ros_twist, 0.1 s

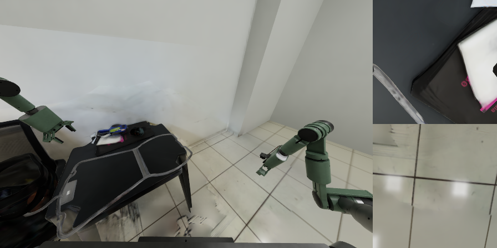R 507 -449 -4, 29 1 -96, 64 -75 19, 75. L 596 708 158, 31 1 -95, 94 -12 31, 73. Base. Camera 97 -2 536, 87 0 -50, 1 -100 0

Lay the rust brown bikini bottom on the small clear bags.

right_twist: {linear: {x: 0.000, y: 0.000, z: 0.000}, angular: {x: 0.00, y: 0.00, z: 0.00}}
right_gripper: {position: 0.075}
left_twist: {linear: {x: -0.410, y: 0.197, z: -0.003}, angular: {x: 0.00, y: 0.19, z: 0.04}}
left_gripper: {position: 0.075}
cmd_vel: {linear: {x: 0.000, y: 0.000}, angular: {z: 0.00}}
